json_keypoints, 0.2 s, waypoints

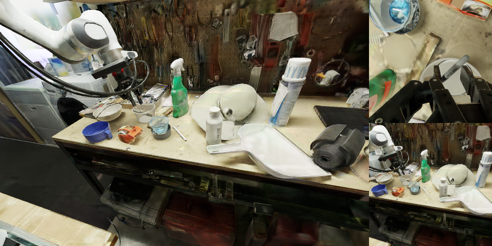R 552 -199 115, -8 -30 -95, -22 94 -27, 33. Camera 66 -585 378, 78 27 -56, 28 -96 -8
{"arm": {"points": [561.9, -163.4, 229.4, 557.7, -223.8, 122.5, 546.0, -174.6, 108.1]}}

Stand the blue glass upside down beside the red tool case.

{"arm": {"points": [551.9, -160.6, 232.1, 548.4, -234.5, 134.1, 525.8, -190.7, 115.9]}}
